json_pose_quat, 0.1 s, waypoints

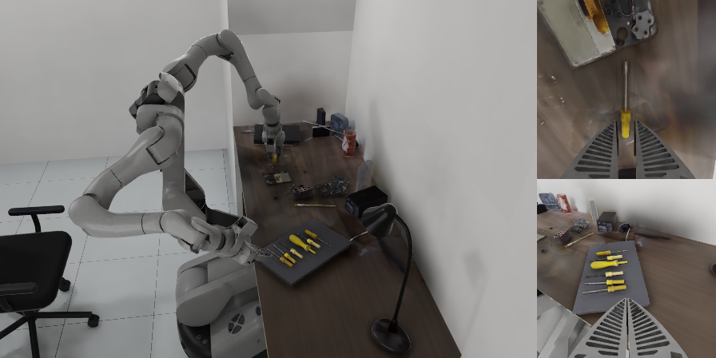R 287 -401 141, 66 35 -67, 47 -88 0, 0. L 432 389 33, 10 33 -94, -96 28 0, 27. Camera 122 -1543 1239, 12 82 -56, 99 -14 0
{"right": {"position": [0.287, -0.401, 0.141], "rotation": [0.097, -0.886, -0.221, -0.395], "gripper": 0.000}, "left": {"position": [0.432, 0.389, 0.033], "rotation": [0.143, -0.589, 0.789, 0.104], "gripper": 0.027}}

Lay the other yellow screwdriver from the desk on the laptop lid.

{"right": {"position": [0.288, -0.401, 0.142], "rotation": [0.100, -0.885, -0.223, -0.395]}, "left": {"position": [0.431, 0.389, 0.022], "rotation": [0.141, -0.587, 0.790, 0.105], "gripper": 0.028}}
